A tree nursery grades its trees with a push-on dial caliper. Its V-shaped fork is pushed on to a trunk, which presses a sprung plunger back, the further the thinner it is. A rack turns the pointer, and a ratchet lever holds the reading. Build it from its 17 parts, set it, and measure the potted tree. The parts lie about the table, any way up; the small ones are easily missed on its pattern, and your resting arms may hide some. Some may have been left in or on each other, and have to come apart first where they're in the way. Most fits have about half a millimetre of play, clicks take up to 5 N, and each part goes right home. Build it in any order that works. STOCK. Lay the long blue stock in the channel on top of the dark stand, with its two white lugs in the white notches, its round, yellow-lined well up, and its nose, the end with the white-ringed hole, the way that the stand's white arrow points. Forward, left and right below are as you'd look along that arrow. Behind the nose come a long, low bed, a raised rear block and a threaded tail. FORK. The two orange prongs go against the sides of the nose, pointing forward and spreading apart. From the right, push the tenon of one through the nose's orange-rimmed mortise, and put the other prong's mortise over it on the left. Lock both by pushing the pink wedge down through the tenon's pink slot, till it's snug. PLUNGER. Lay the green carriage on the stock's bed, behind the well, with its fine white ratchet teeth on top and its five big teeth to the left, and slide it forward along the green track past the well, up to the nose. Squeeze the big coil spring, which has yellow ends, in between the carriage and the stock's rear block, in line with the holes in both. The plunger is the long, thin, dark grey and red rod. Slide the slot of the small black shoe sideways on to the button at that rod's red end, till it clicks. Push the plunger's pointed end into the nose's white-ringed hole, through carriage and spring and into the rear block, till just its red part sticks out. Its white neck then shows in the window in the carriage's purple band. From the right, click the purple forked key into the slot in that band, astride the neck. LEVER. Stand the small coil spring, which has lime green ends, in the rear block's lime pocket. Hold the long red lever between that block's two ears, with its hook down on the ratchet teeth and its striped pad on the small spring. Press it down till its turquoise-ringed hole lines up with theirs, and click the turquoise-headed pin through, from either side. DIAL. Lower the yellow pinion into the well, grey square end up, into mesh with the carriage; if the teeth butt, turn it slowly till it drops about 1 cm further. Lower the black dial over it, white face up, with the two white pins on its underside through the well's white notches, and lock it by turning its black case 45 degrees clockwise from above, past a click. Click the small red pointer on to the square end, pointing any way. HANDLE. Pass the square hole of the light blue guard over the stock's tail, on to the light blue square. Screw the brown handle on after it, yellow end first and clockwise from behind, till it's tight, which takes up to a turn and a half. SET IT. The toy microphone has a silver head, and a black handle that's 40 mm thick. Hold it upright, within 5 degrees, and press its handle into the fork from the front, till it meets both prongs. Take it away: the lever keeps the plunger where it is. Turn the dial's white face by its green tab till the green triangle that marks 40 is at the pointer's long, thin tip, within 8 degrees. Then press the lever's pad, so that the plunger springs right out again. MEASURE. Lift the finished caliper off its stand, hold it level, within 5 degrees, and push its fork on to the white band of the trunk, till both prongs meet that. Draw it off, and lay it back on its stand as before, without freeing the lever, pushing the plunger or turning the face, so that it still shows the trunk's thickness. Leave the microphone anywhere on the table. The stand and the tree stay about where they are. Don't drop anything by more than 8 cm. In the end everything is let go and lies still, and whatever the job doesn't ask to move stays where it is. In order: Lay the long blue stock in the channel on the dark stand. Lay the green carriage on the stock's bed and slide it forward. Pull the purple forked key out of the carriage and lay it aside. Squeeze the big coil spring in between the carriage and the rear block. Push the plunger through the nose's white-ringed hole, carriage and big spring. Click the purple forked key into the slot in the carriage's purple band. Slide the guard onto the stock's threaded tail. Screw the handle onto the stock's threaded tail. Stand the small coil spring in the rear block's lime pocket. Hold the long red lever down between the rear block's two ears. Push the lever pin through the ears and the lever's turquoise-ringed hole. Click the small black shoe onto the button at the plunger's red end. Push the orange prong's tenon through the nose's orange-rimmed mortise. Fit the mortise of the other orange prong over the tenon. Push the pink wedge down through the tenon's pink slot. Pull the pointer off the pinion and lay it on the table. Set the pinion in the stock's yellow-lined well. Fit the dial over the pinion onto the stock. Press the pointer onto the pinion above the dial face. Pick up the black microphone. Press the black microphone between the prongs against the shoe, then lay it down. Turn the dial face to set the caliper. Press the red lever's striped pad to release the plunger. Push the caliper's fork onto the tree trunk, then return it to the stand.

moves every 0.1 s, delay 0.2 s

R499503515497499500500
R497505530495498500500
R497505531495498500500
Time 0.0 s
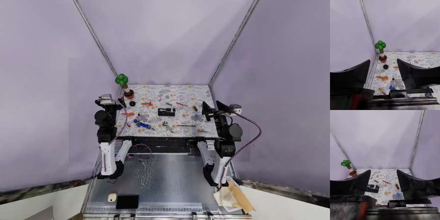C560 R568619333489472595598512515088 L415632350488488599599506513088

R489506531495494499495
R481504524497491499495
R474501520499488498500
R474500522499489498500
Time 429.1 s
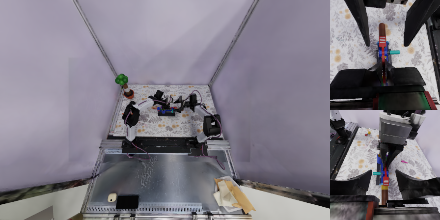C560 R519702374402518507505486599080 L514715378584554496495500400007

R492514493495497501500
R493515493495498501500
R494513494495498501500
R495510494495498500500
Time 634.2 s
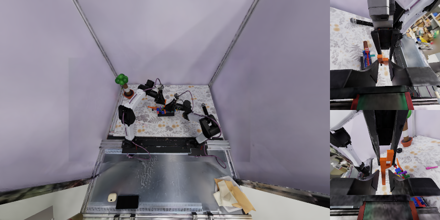C560 R497688365403492523518543589032 L501680370593526473485459410029

hold
hold
hold
hold
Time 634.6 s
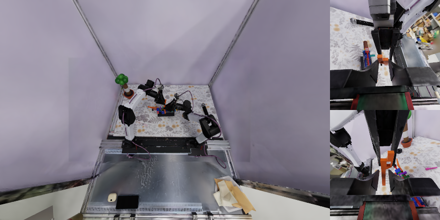C560 R497688365403491523517542589032 L501680370593526473485459410029

hold
R500501499499499499468
R500501499499499499468
R500501499499499499480
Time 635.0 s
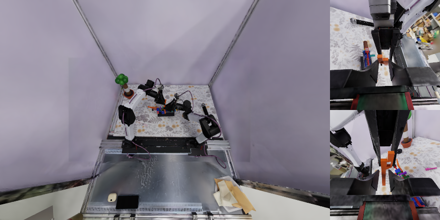C560 R497687365403491523517542589026 L501680370593526473485459410029

R500501499499499499489
R500501499499499499489
R500501499499499499489
hold
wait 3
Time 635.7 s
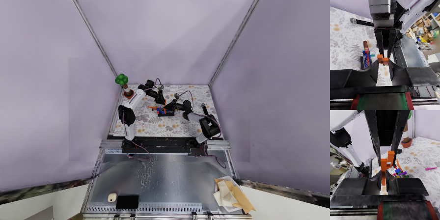C560 R497687365403491523517542589012 L501680370593526473486458410029

hold
hold
L499501497499501500518
L497502494498501500518
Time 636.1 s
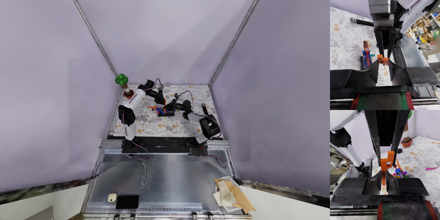C560 R497687365403492523517542589012 L501680370593526473486458410029

L489497492497501501517
R500497500 L481491492496502501500
R500495500503501502490 L475481503499500500500
R500496500503501502490 L471474514502499498500
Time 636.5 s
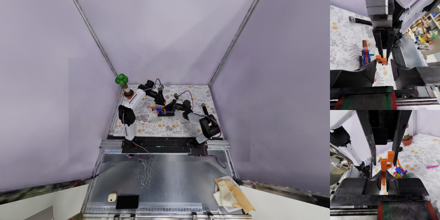C560 R497689365403494522517544588012 L500680369592527472485457411045

R501496501502501502490 L476480510
R501496501 L484490501
R501498501 L493499491495501499500
R500499501 L498499491495502499500
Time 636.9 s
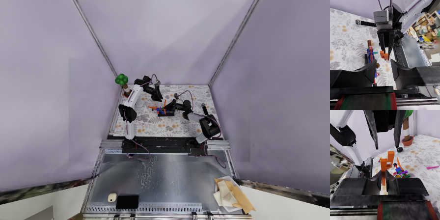C560 R497688365403493522517543589012 L494673375593529476488462408045

L499498494497501498500
R501502500 L499498495498501498500
R501503500 L500498496498501497500
R500504500 L500498497
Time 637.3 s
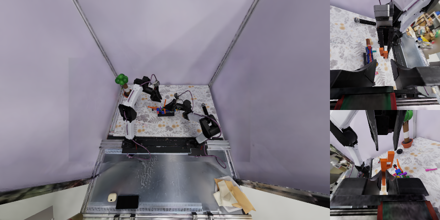C560 R497687365403491522516540590012 L493673374592529474487460409045

R500503500 L500499498
R500503500
R500503500
R500502500
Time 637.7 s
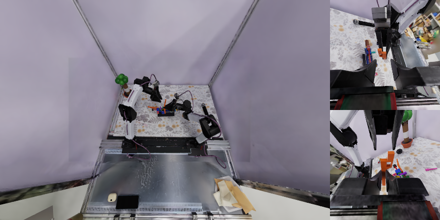C560 R497687365403491522517541590012 L493673373593527473486459410045

hold
hold
hold
R500501502497503501490 L497509506505499503489
R501500505494507502490 L495519512510499505489
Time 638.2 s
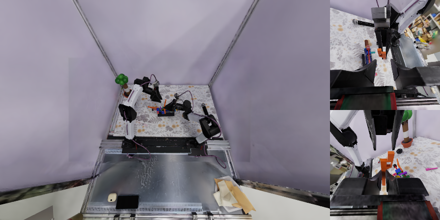C560 R497687365403491522517542589013 L493673373593526473485458410045

R501499507491510504490 L493527517515499507492
R501497507490511505490 L492529522520499508500
R501492505490512506490 L489534524521498510488
R502488504491513508490 L486538526522498511488
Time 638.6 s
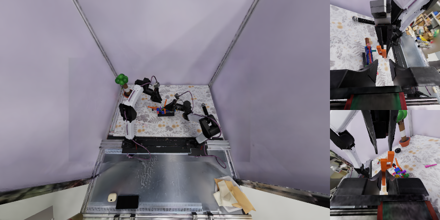C560 R497689367405492529522548585013 L492678374592529473486460409036

R502485503493513508490 L485537525521498511491
R499485502493514511490 L485536525522498511489
R496486502494516512490 L484536525522498511489
R496487501495514512490 L486530522521498511492
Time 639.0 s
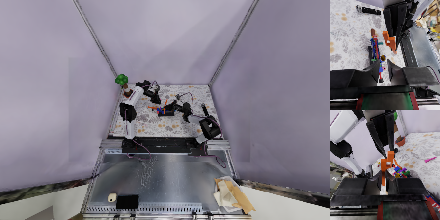C560 R497690368409492541529558576013 L490691379589539477489469406023

R494489501495516514490 L486528523520498511494
R493490502494518516490 L486528523520497511494
R490495500492520517490 L487526519519498510489
R489500501490520517490 L488524517517498509493
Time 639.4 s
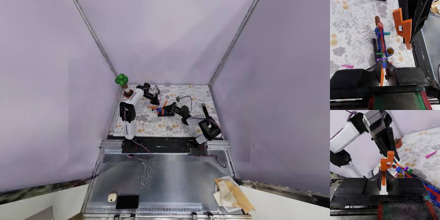C560 R495691367416489554533568566013 L486704382586548482492478403010

R491504503489522517490 L491517517515498507500
R492503504489522517490 L492513517513498505500
R492503503489523517490 L493510515511498504500
R493503502489523517490 L494509515510498503500
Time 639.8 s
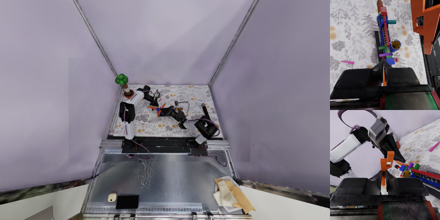C560 R489695364428487568535579551013 L484713383582555486493485401000

R493504502488523517490 L494512511508498503500
R493503503488522518490 L494515509506499503500
R492501504489522518490 L495511508505499503500
R491498505489522519490 L496505509506499503500
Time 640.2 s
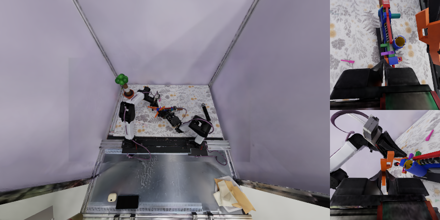C560 R485701362443491581534588533013 L483718384582556488494487401000

R491499503489522518490 L496503509505499503500
R492502502489522518490 L496503508505498503500
R492504501489521517490 L496502508504498503500
R493507501489521517490 L496502508504498503500
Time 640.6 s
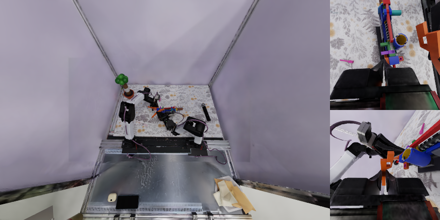C560 R481703361460494591525595517013 L483720384582556488493488401000

R491514500491519516490 L496500507504499503500
R488521498494519516490 L497499505503499502500
R489532498495516512490 L498498503
R491532498496513509490 L500497502
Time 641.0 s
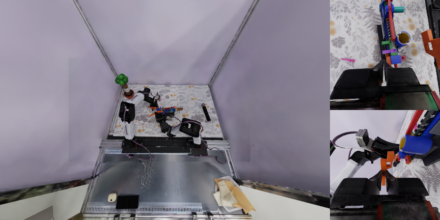C560 R477705360478497598510599505013 L482721385581558490494490401000

R496521500498511508490 L500496501
R496512502499508508490 L501496500
R494509502500505506490 L501496500
R493510501500503504490 L501496500
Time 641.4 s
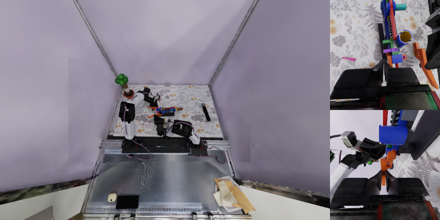C560 R475716359490501599506600500013 L482721386580559491495491400000

R492507500500501503490 L501496500
R492504502 L501496500
R493501504500500502490 L501497500
R493500507
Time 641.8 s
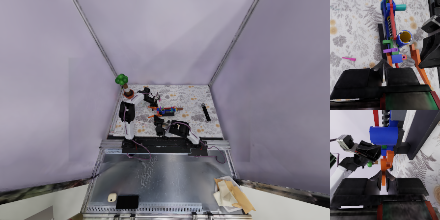C560 R475720360495501600502600499013 L482721386580559491495492400000

R494502509
R494503509500500499490
R495502508
R494501506
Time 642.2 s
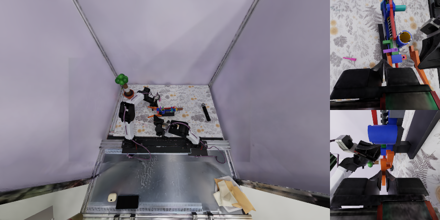C560 R474720360495501600500600499013 L482720386580559491495492400000

R494500504
R493500503
R493500503
R493500503
R495501503
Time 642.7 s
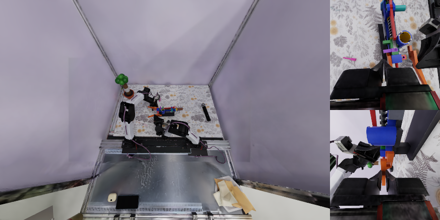C560 R474721361496501600500600499013 L482720386580559491495492400000

R497503502
R498504501
R498503500
R498502500
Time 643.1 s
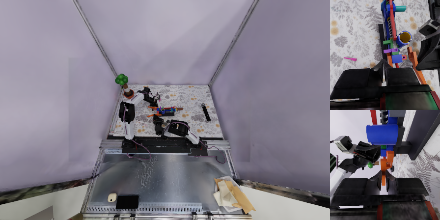C560 R474720362496500600499600500013 L482720386581559492495493400000

hold
hold
hold
hold
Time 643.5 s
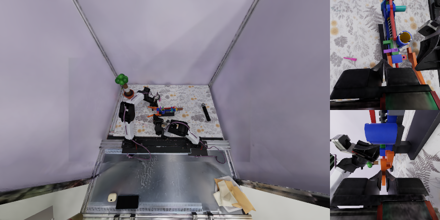C560 R473721362495501600500600499013 L482720386581559491495492400000

hold
L501500499
R501499501 L501500498
R501499502 L501500497
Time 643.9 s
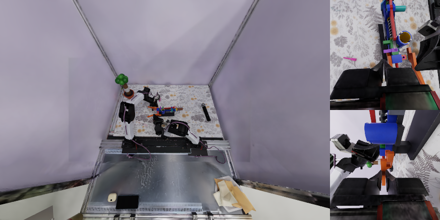C560 R473721362495501600501600499013 L482720386580559491495492400000

R500499503 L501500497
R500499503 L500500496
R499499502 L500500496
R500500502 L500501495
R500500502 L500502494
R500500502 L500504492
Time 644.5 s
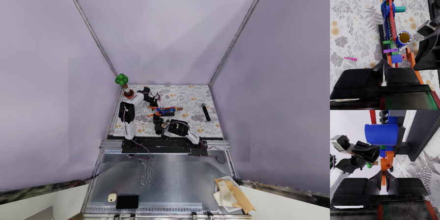C560 R473721363496501600501600499013 L482719386581559492495493400000

R500500502 L500505491
R499500502 L500506492
R499500502 L501505494
R499500502501500501490 L501506494
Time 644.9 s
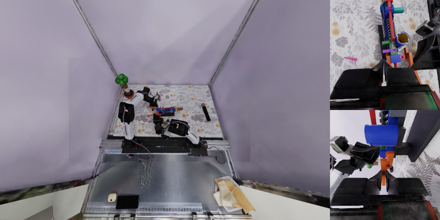C560 R473721364496501600501600499013 L482719385581559492495493400000

R500500502 L501506494
L501505495
R500498501 L502502498
R500496500 L502500499
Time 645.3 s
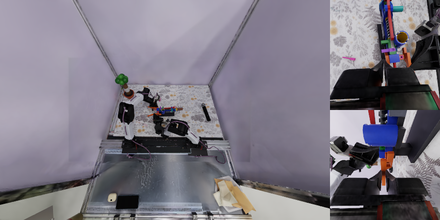C560 R473722365496501600502600499013 L481720384581559492496492400000

R500495500501500503490 L502500498
R500496500 L501500498
R500497500
hold
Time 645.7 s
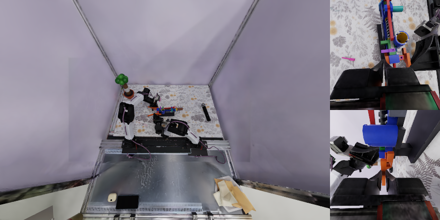C560 R473721365496500600501600500013 L482720384581558492495493400000

hold
hold
hold
hold
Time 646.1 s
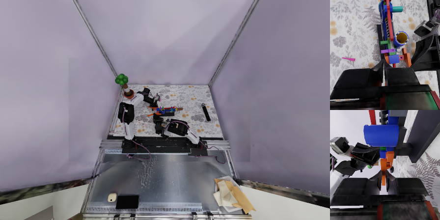C560 R473721365496500600500600500013 L482720384581558492495493400000

R500501501
L500501498
R500500502 L500501498
R500501503 L500501498
R499501503
R499501503
R499501503 L500501498
R499501504
R499501504
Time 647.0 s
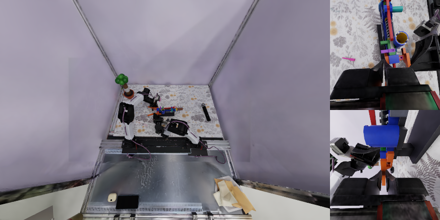C560 R473721365496500600500600500013 L482720384581558492495493400000

R500501505
R500501504
R500501504
R500501505
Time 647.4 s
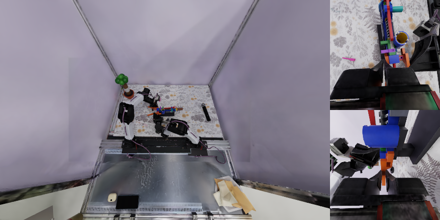C560 R473721366496500600500600500013 L482720384581558492495493400000

R500500505
R499500503
R499501502
hold
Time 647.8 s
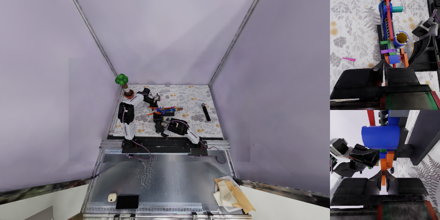C560 R473721367496500600499600500013 L482720384581558492495494400000

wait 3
R500500501
R500500502
R500500503500500501490
R500500503
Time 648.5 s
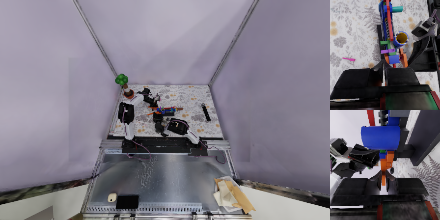C560 R473721368496500600500600500013 L482720384581558492495494400000

R500500504500501502490
R500500504
R500500504
R500500503
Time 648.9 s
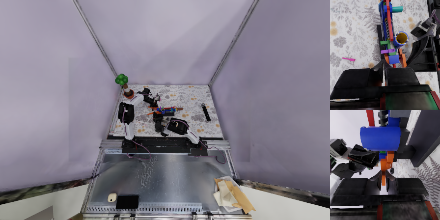C560 R473721369496500600500600500013 L482720384581558492495493400000

R500500503
R500500503
R500500503
R500500503
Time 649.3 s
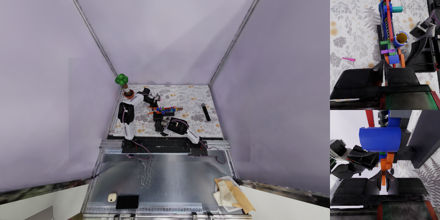C560 R473721370497500600500600500013 L482720384581558492495493400000

R500500503
R500500504
R500500504
R500500504
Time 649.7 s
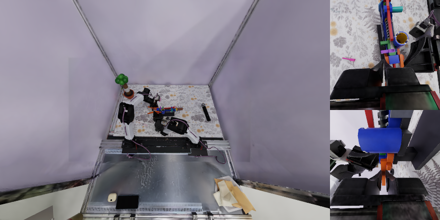C560 R473721371497500600500600500013 L482720384581558492495493400000

R500500503
R500500503
R500500503
R500500502
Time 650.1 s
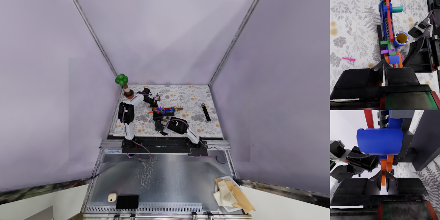C560 R473721372497500600500600500013 L482720384581558492495493400000

R500500502
R500500502
R500500502
R500500502
R500500502
R500500502
R500501502
R499501502
hold
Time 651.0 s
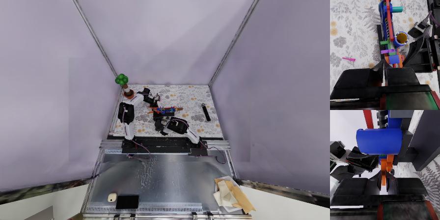C560 R473721372497500600499600500013 L482720384581558492495493400000

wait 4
L499500498
L499500497
L499500496
L499500496
L499500496
L499500496
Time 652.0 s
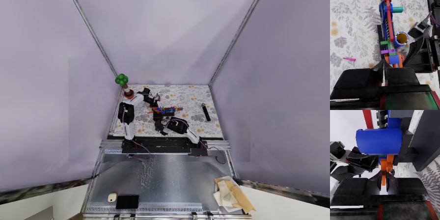C560 R473721372497500600498600500013 L482720384581558493495494400000

L499500496
L499500496
L499501496
L500501496
